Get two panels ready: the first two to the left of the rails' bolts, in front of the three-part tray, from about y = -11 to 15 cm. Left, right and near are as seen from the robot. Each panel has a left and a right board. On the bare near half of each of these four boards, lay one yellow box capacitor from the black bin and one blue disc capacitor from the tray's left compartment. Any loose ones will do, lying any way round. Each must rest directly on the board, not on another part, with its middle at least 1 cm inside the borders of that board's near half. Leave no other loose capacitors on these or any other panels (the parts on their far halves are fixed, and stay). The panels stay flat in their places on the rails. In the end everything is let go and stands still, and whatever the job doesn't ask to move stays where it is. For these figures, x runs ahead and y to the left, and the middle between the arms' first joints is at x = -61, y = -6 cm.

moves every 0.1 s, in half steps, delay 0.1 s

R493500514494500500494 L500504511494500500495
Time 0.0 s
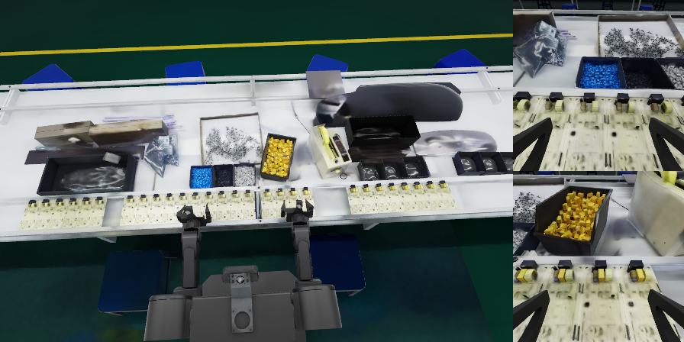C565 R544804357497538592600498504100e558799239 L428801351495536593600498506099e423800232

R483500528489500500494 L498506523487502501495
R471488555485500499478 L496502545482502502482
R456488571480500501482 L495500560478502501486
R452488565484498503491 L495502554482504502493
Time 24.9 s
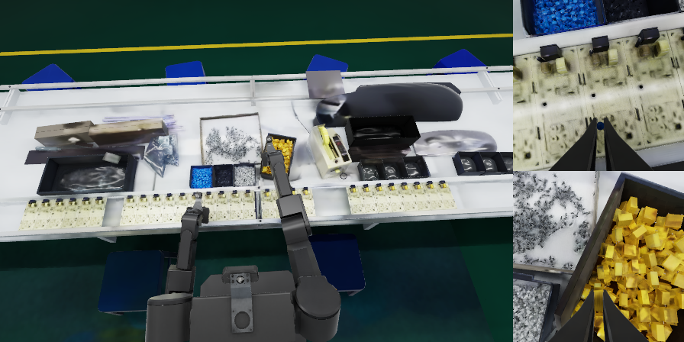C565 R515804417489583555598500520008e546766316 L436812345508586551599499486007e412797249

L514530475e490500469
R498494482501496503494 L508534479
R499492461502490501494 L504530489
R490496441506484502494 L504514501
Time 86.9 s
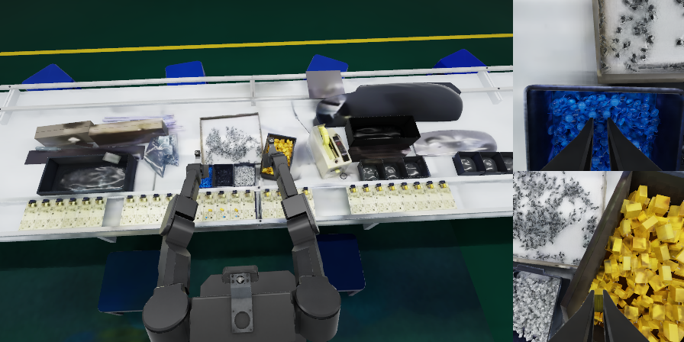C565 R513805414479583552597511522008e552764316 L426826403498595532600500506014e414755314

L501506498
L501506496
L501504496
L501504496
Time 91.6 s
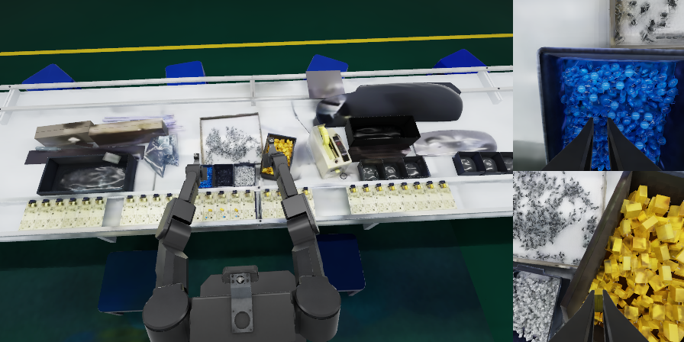C565 R513805414479583552597511522008e552764316 L423825395493597521600506506014e411758311

L504472523506500500500
L504478518
L505478515
L506480513
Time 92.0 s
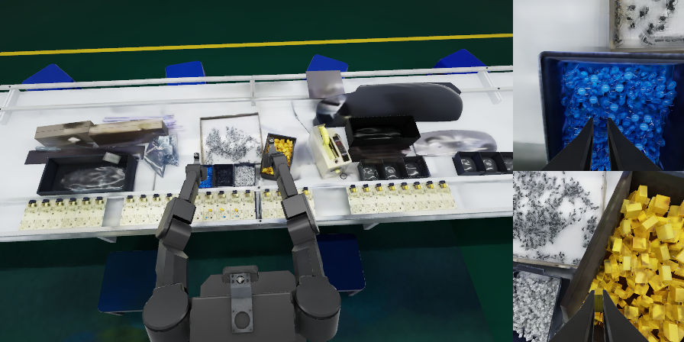C565 R513805414479583552597511522008e552764316 L423824396492597522600507506014e411757312

L505486510
L504488508
L502492505
L504496501
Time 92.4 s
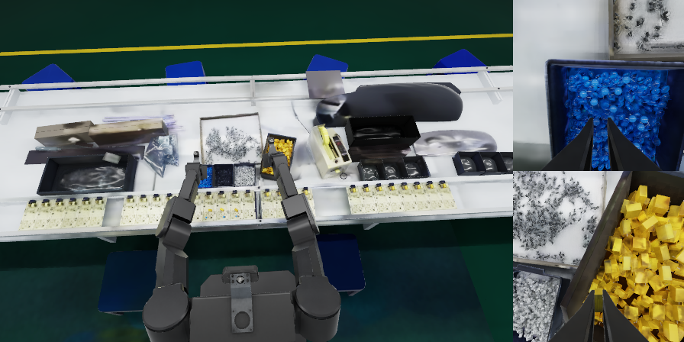C565 R513805414479583552597511522008e552764316 L423822397492597523600506506014e411757312

hold
hold
hold
hold
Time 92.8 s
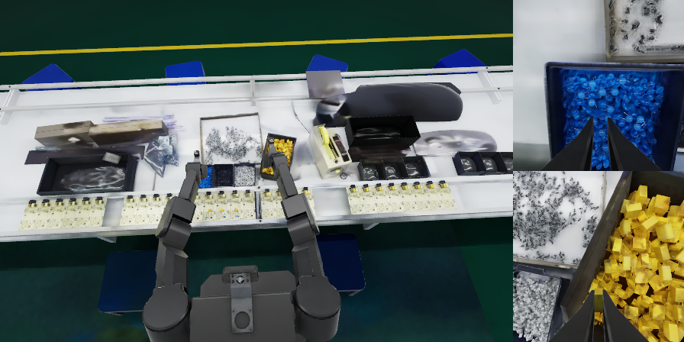C565 R513805414479583552597511522008e552764316 L424822398493597524600506505014e411757312

L503500503503500497500
L509498510507500492500
L507500505505500493500
L507504503503500493500
L509504505503500491500
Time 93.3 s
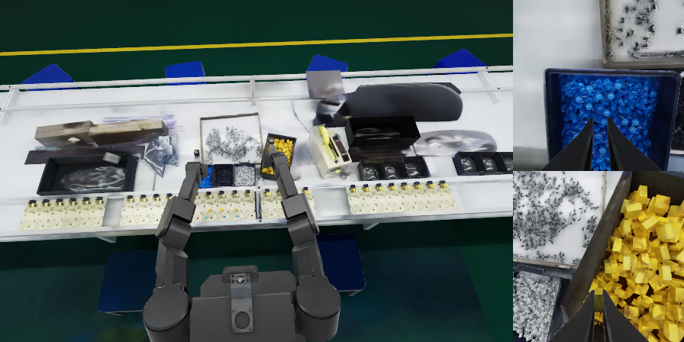C565 R513805414479583552597511522008e552764316 L425821400495596527600503505014e411757312

L506506502502498494500
L503512499
L501520496
L498520495
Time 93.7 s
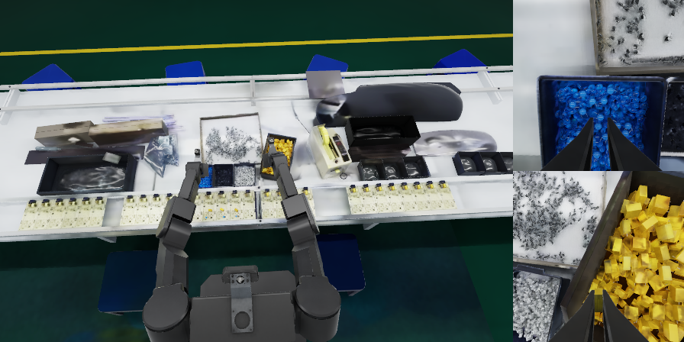C565 R513805414479583552597511522008e552764316 L427822401498596529600501505014e411757312

L496514494
L497508497
L499506497
L499506497
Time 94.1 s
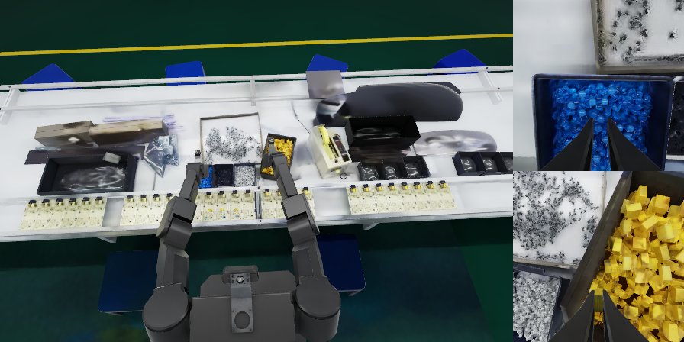C565 R513805414479583552597511522008e552764316 L426822400497596529600501505014e412757312

L499504497
hold
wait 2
L500508500
L500514500
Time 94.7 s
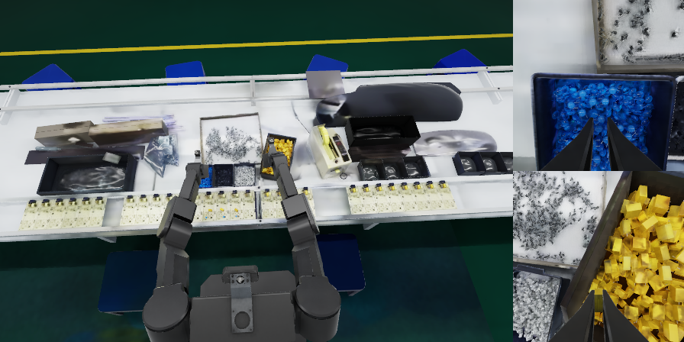C565 R513805414479583552597511522008e552764316 L426824400498596529600501505014e412757312

L501512498
L502508501
L500508504
L501506503
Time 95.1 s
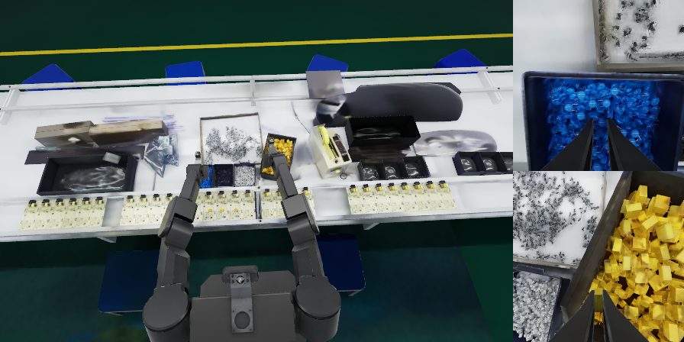C565 R513805414479583552597511522008e552764316 L426826400498596529600501505014e413757313

L501508498
L501510496
L501510496
L501510496
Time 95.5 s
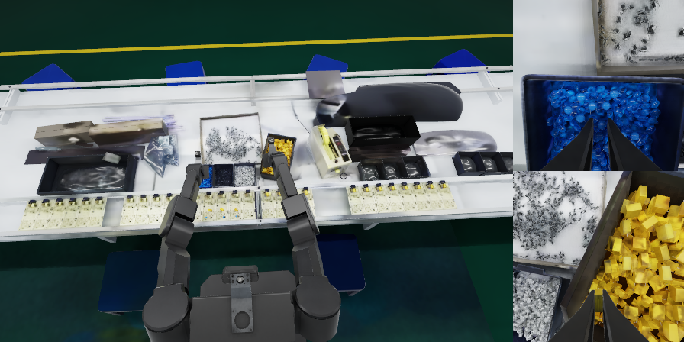C565 R513805414479583552597511522008e552764316 L426826401498596529600501505014e414756313

L501510496
L502510494
L502510494
L501506496
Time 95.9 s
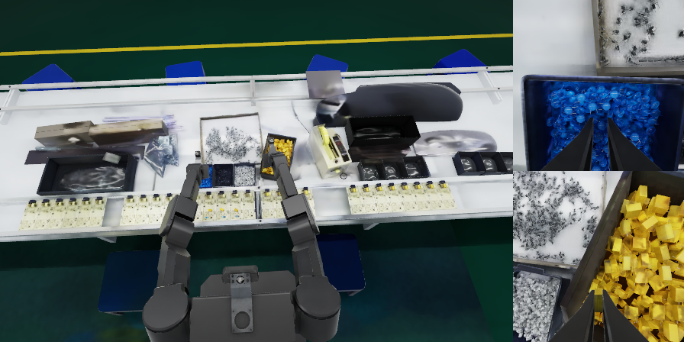C565 R513805414479583552597511522008e552764316 L426826401498596529600501506014e414756314

L503504499
L503504497
L501504498
L501504496
L501504496
L501504496
L503504497
L501504498
L501504496
L503504499
L503502503
hold
L502504501
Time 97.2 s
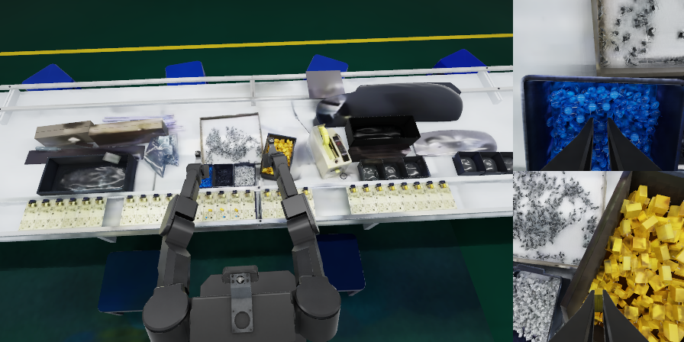C565 R513805414479583552597511522008e552764316 L426826401498596529600501506014e414756314

L503504499498500499486
L501502498498500499486
L494504498500500500495
L494504498500500500495
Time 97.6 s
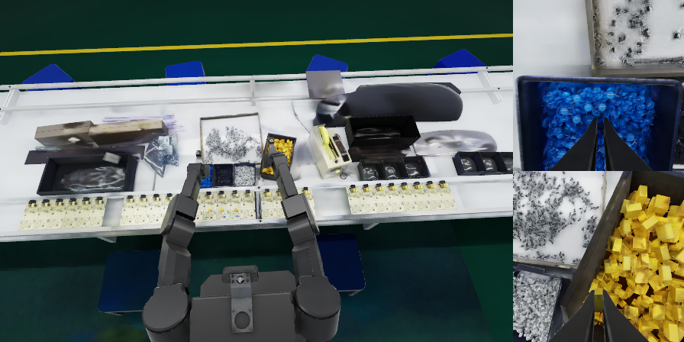C565 R513805414479583552597511522008e552764316 L427826401499596529600500505007e414756314

L494504498499500502495
L494504498
L494504498
L494502498
L494502498
L494502498
L494502498
L494502498
L494502498
L494502498
L494502498
L494502498
L494502498
L494504498
L494490498
L493478497
L495456496504500500495
L488434498510500502495
L489430502515502501495
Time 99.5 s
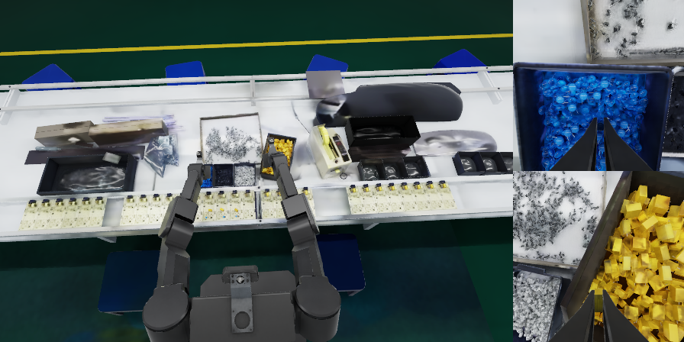C565 R513805414479583552597511522008e552764316 L428821398499596528600499506007e411759311

L494436504515502501495
L498458506510502502495
L495476507507502503495
L489486507
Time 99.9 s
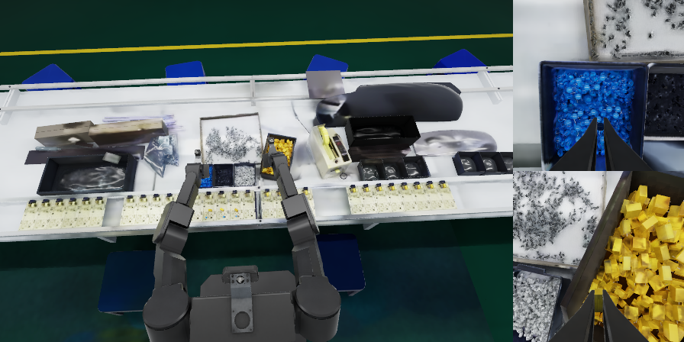C565 R513805414479583552597511522008e552764316 L429815398500595532600499504007e407761308

L487488506
L487488506
L487486506
L489488507
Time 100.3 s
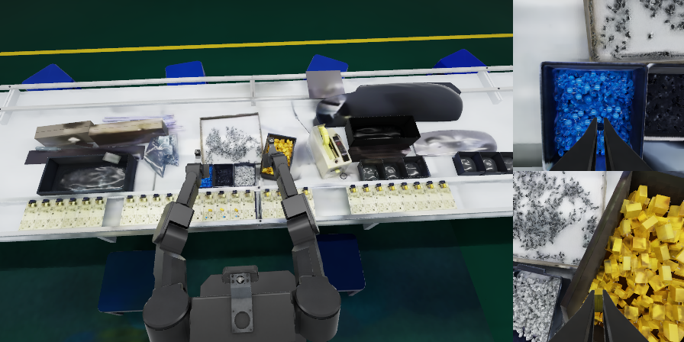C565 R513805414479583552597511522008e552764316 L428815398499594533600500505007e407761308

L493490506
L497492503
L499494504
L499494504
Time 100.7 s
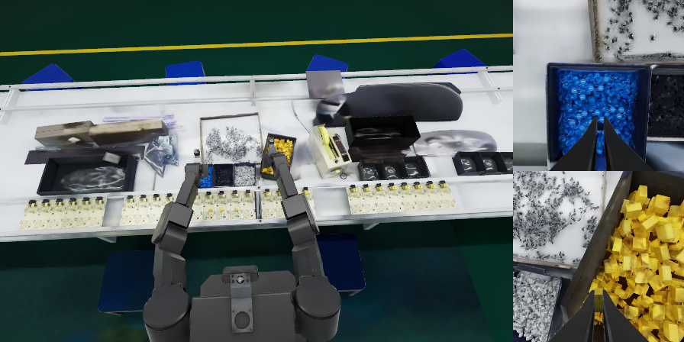C565 R513805414479583552597511522008e552764316 L427815398498594533600500505007e406761307

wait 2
L509498493503506499495
L519496484505512498495
L539494465508524496495
L556504446508532496495
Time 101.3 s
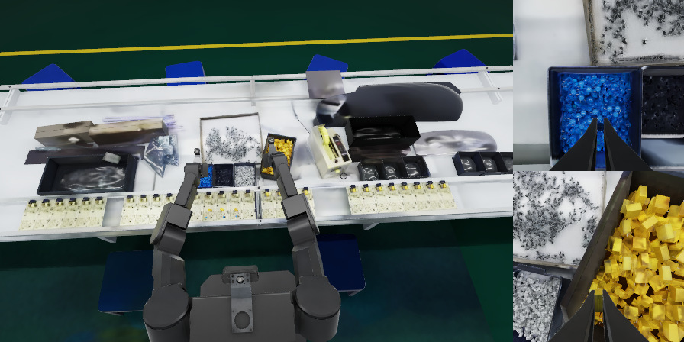C565 R513805414479583552597511522008e552764316 L430812397502593537600499497007e404762305

L545504459505522498495
L549496461508524496495
L559492456510532495495
L546502457506524496495
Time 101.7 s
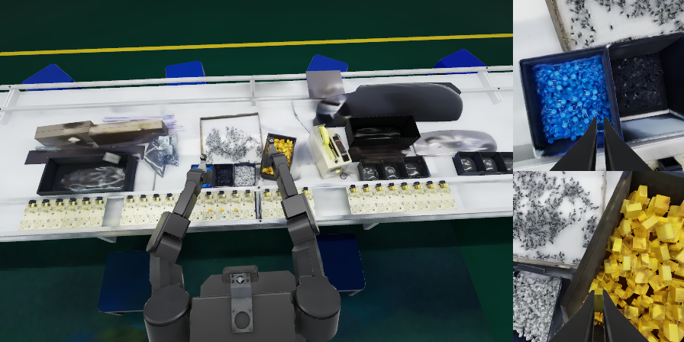C565 R513805414479583552597511522008e552764316 L438810389510590542598499479007e400767299

L546508455504522495495
L560498454508530495495
L550502459506524496495
L548508456501516496495
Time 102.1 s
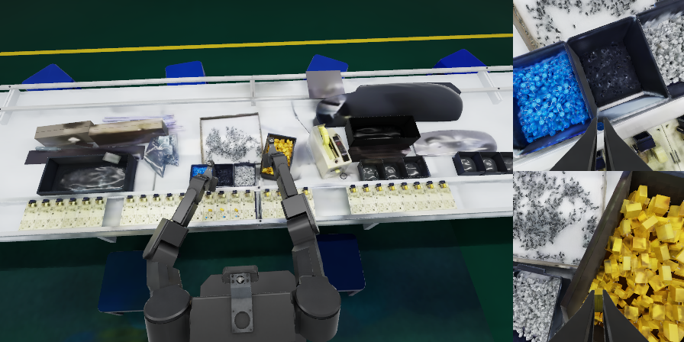C565 R513805414479583552597511522008e552764316 L447809382519587545593499464007e397770293

L559506451501514496495
L568506444503514497495
L570508443503514499495
L572506444501512498495
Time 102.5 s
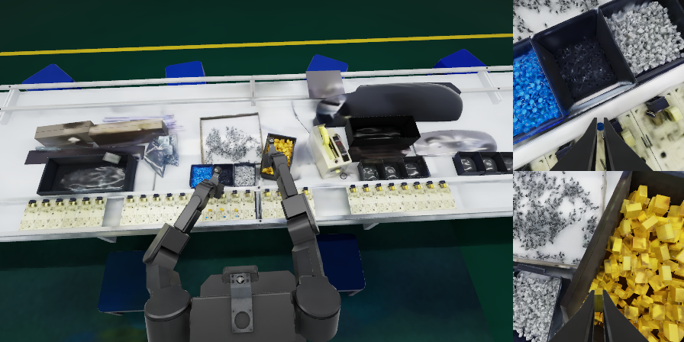C565 R513805414479583552597511522008e552764316 L455809374522586546591500458007e398774290

L580504445501512496495
L586506442501514496495
L582508439501514496495
L578506439501512496495
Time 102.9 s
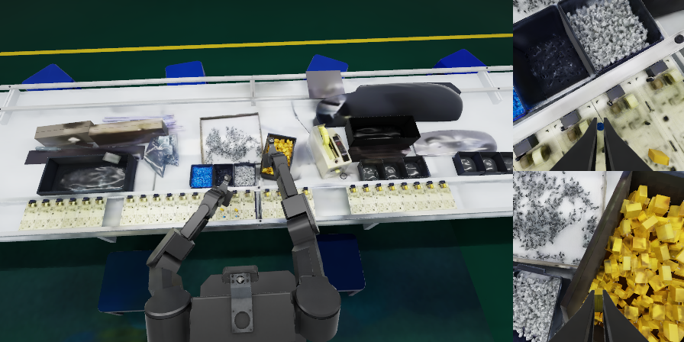C565 R513805414479583552597511522008e552764316 L466809366525585546588500453007e401778287

L578506439500512496495
L582504441500514496495
L580504440501512496495
L578506439501512496495
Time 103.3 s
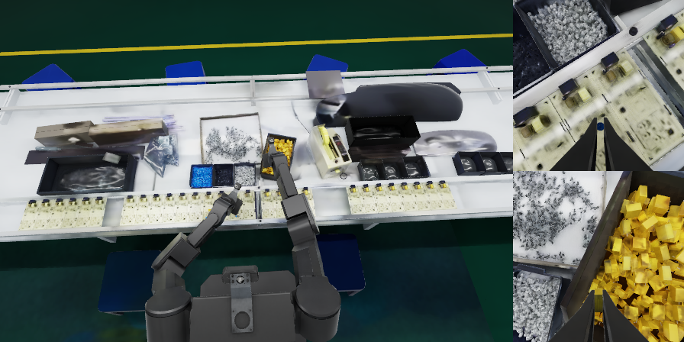C565 R513805414479583552597511522008e552764316 L478810357527584547585501448007e406782285

L579510436500514496495
L572508444499512497495
L555524450499508497495
L542540456499506497495
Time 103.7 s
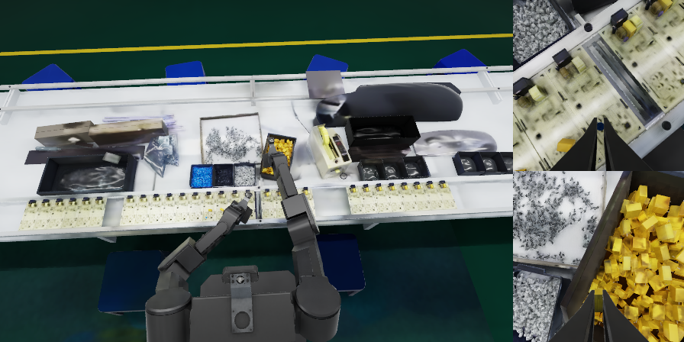C565 R513805414479583552597511522008e552764316 L489811349531583546582501443007e410785282

L522544463
L515534476
L511520489
L511516489
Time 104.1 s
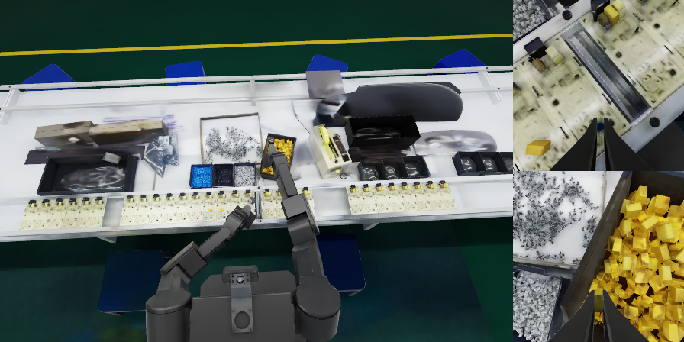C565 R513805414479583552597511522008e553765316 L491816345532583546582501442007e411787280

R503496482 L511512487496502499514
R505490463501496498494 L511510487496502499509
R498490442504492500494 L509496488499502497507
R492496429504490500494 L506480489502502494500
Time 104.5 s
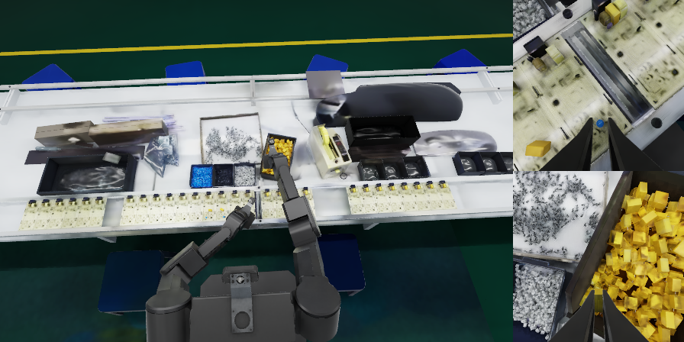C565 R514804407478583551596511524008e556770311 L491815345532583546582500442015e411787279

R486492429505488498494 L503468491505502493500
R475490435505488498494 L475468493507496494500
R468492437507486498494 L442476495506488496500
R463500433507486498494 L420480498505484498500
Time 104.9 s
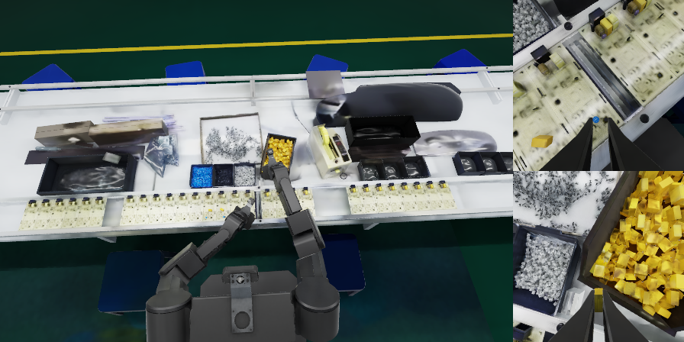C565 R509803394475582551594509532008e559777302 L485810344532580550584500446015e408787277

R477506453503492497494 L452484497505492498500
R478506456503492497494 L456486497505494498500e476502468
R474502450503490497494 L443490498503490497500e470502461
R466502436503486499494 L424492497503486497500
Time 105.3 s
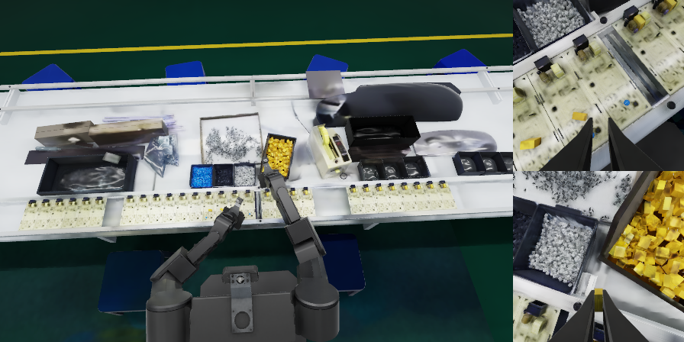C565 R505804385473582551592507538008e560782296 L474808345530578555588501452015e400786271

R475512448501490498494 L443496498503490499500
R478508451503490497494 L448494496503490497500
R475502446503488497494 L446492495504490495500
R468506432503486499494 L426492494503488497500
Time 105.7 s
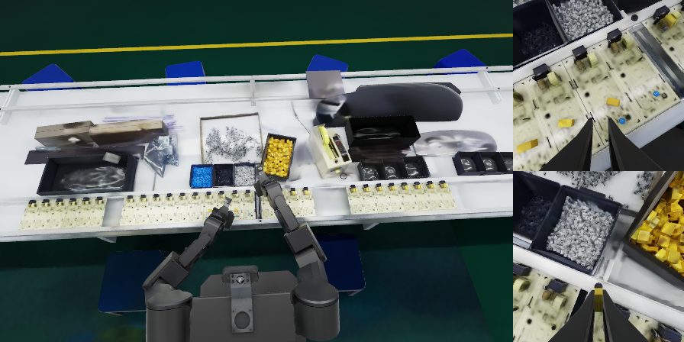C565 R501805376472582550590505543008e561785292 L464807345527576560590501457015e395785266

R476510450503492499494 L441494497503490499500
R478508451503492499494 L448494496503490497500
R473504445503490497494 L446492497504490495500
R466508432503486497494 L425492496503488497500
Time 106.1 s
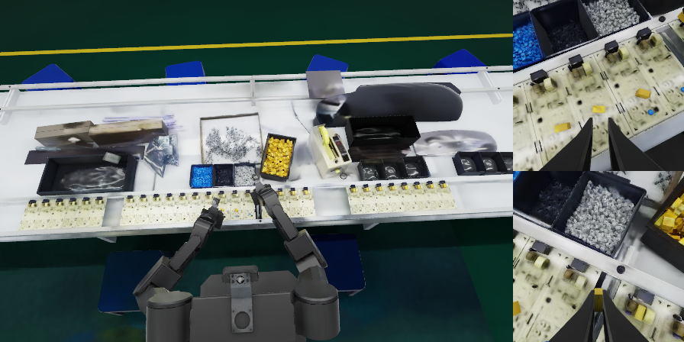C565 R495807365470581550587502550008e561789286 L450805346522573565594501466015e387782260

R475508448500490500494 L442496495501490498500
R478506456501490498494 L448494496501490498500
R476506455503490497494 L446492497504490495500
R470514442503488499494 L427492496505488498500
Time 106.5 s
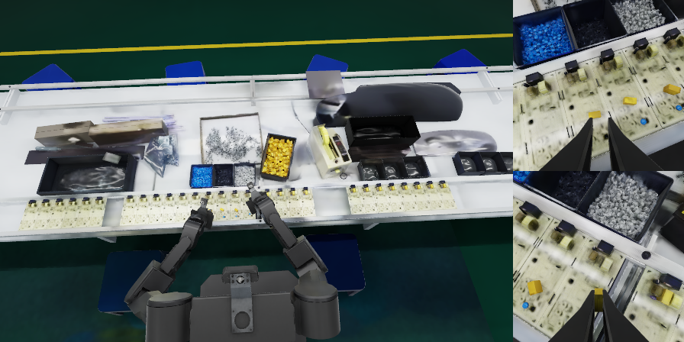C565 R492807358468581549584500554008e561791282 L441804346519571568596501472015e382780255

R477516453500490500494 L442498495500490500500e480490467
R482518474e503502493 L448496496501490498500e486492469
R485520490e498502499 L443492498504488495500
R483532489 L429496495504486495500
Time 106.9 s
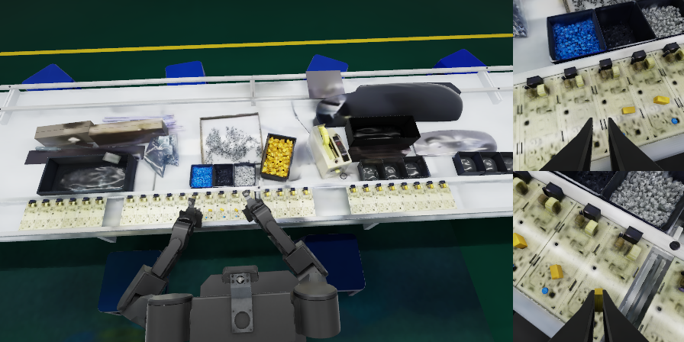C565 R487811352465581548581500558008e561792278 L428803346514569571598500480015e378777249

R488526493 L444496496503490499500
R489528489 L454500498500492500500
R489524489 L456500498501492496500
R490520492 L463504497498494499500
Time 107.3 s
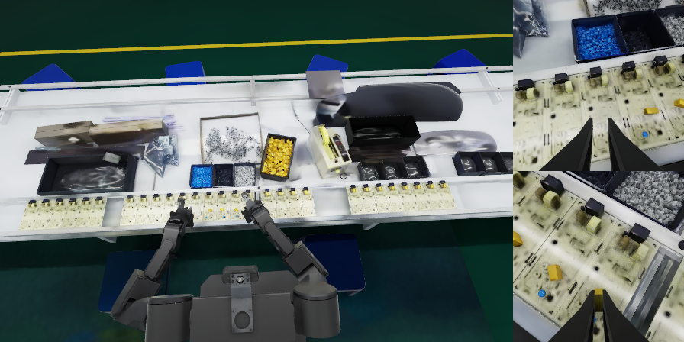C565 R487814352466581549582499558008e561792278 L418800347511566574599499486015e375774245

R491512490 L479508494
R490508492497500501519 L499506497
R488506491497500501519 L501504498
R488506491497500501515 L501504498
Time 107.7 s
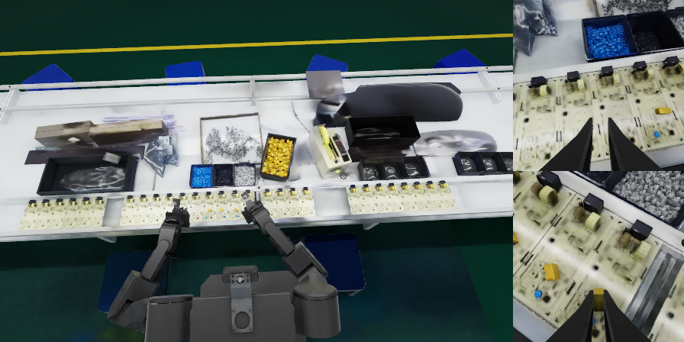C565 R487815352467581548582499557024e561792278 L416801346509567574599500488015e374773244

R488506491 L501504498
R488504493 L501504498
R491500497
R496500500
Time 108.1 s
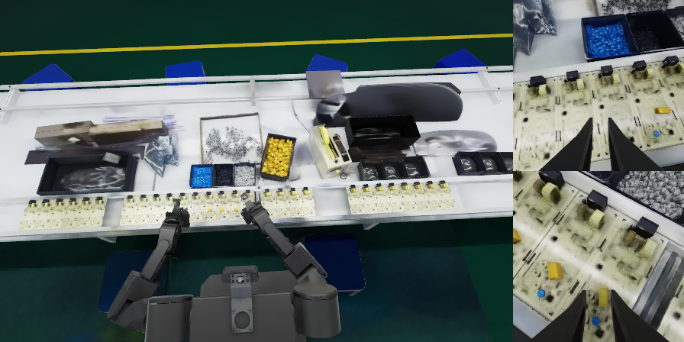C565 R486816351466581548582500558025e560793277 L416801346509567573599500488015e374773244

R501486496
R505472493
R522452498507504503500
R544438502512508507500
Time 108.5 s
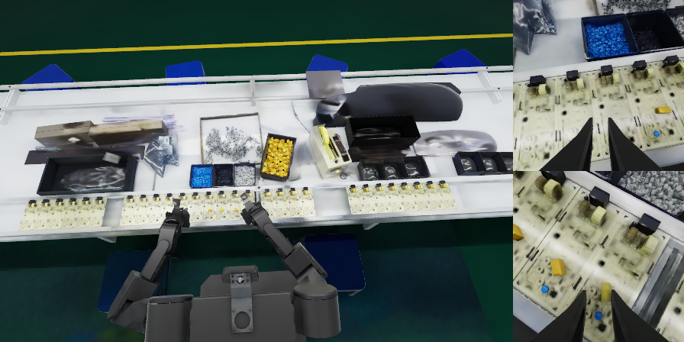C565 R486813350467581547582500557025e561793277 L416801346509567573599500488015e374773244

R546452502509508505500
R570470511512512502500
R577476518515516506500
R581482513511516504500
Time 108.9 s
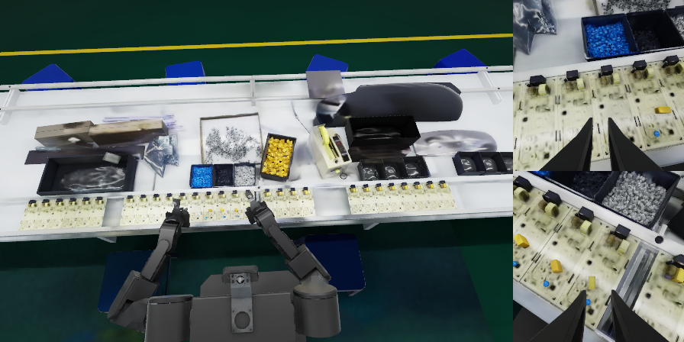C565 R495806351466576556586500551025e565793273 L416801346509567573599500488015e374773244

R572486512509514503495
R557480513511510504495
R554484509509510503500
R548486507507508503500
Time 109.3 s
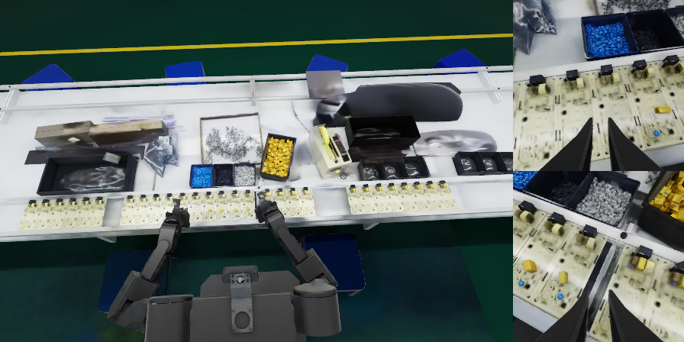C565 R504804353469571563590500544020e571792269 L416801346509567573599500488015e374773244

R542488507506508502500
R534488506504506500500
R532488506504504500500
R532490506504504500500
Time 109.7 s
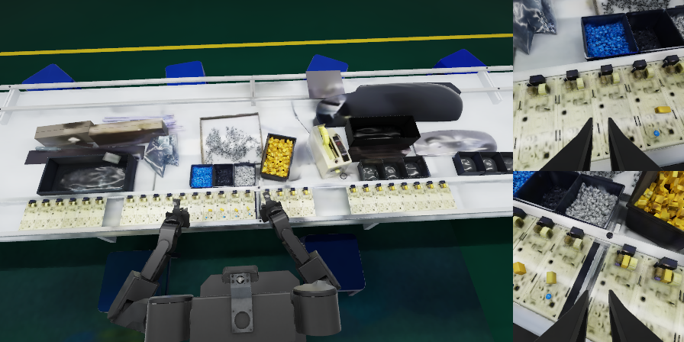C565 R508803353470569566591500542020e573792266 L416801346509567573599500488015e374773244

R534490506504506500500
R532490506504504501500
R530490505504504501500
R528492504
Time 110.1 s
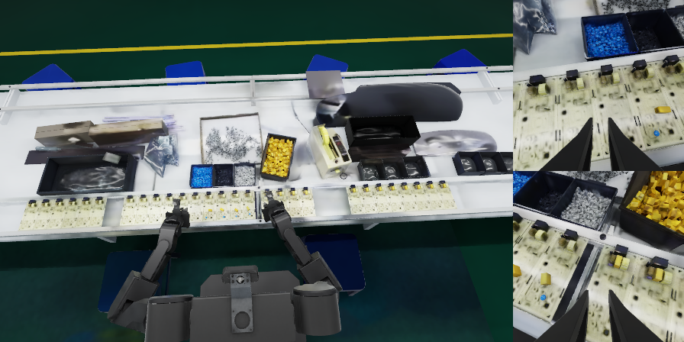C565 R511802354470568567592501539020e574792265 L416801346509567573599500488015e374773244

R520492503
R516492502
R516492504
R516492504
R516492504
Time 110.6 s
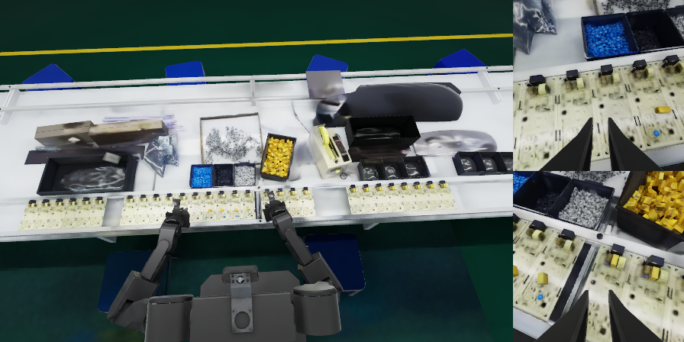C565 R512802354471568568592501539020e575792265 L416801346509567573599500488015e374773244

R514494503
R508496501
hold
hold
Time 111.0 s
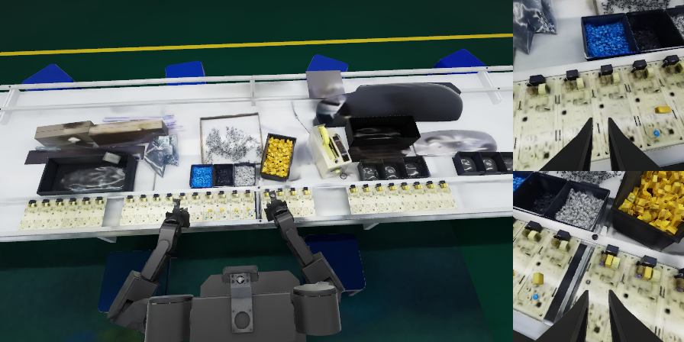C565 R513801354471567568592500538020e576791265 L416801346509567573599500488015e374773244

hold
hold
hold
hold
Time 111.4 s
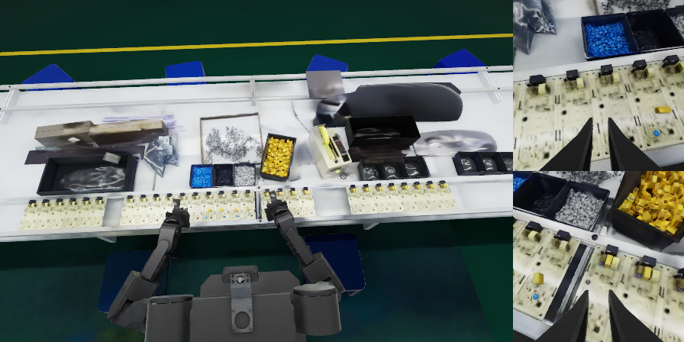C565 R513801354471567568592500538020e576791265 L416801346509567573599500488015e374773244

hold
hold
hold
hold
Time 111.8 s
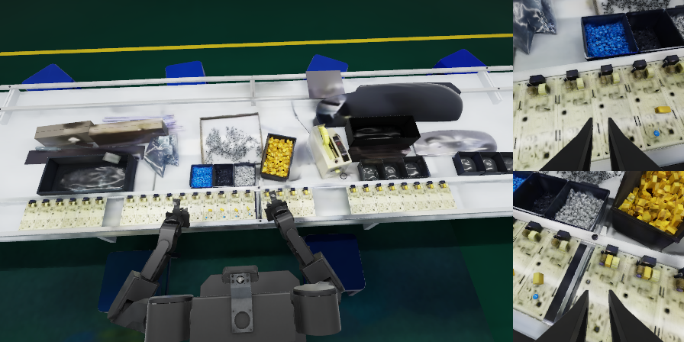C565 R513801354471567568592500538020e576791265 L416801346509567573599500488015e374773244

hold
hold
hold
hold
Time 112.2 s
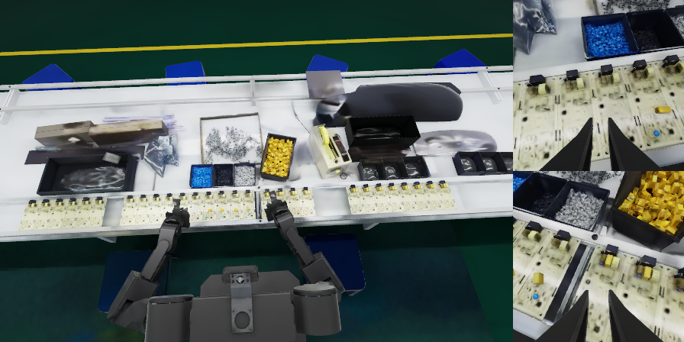C565 R513801354471567568592500538020e576791265 L416801346509567573599500488015e374773244

done
